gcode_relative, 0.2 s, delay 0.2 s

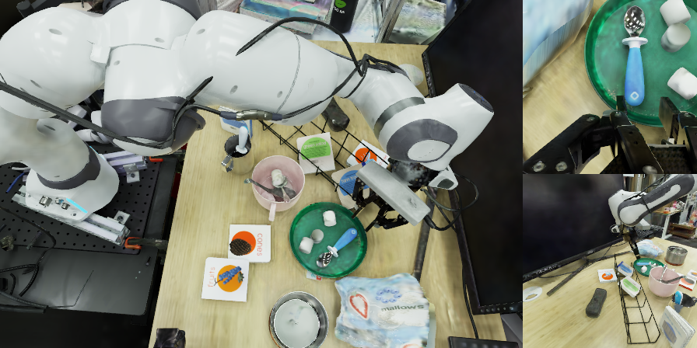R 669 -64 74, -30 -30 -90, -71 70 0, 37. Camera 456 -337 797, -3 46 -89, 100 7 0

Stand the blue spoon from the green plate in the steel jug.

G91 G1 X-7.2 Y-7.5 Z-16.5 A0.3 B0.0 C0.4 S36.6
